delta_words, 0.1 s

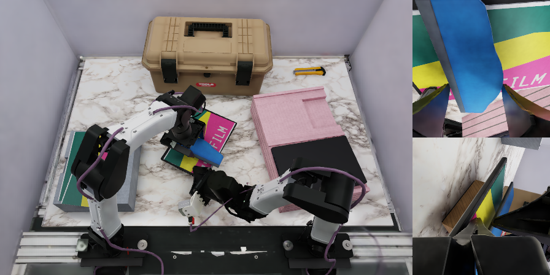R -36 899 378, -74 46 49, -38 -89 26, 0. L -39 875 460, 5 99 15, 45 -15 88, 66. Camera 960, 0 87 49, 100 0 0

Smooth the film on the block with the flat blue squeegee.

R right 2 down 4 near 1 tipnear 1 tipright 1 open 1 L left 1 down 12 near 2 tipaway 0 close 18
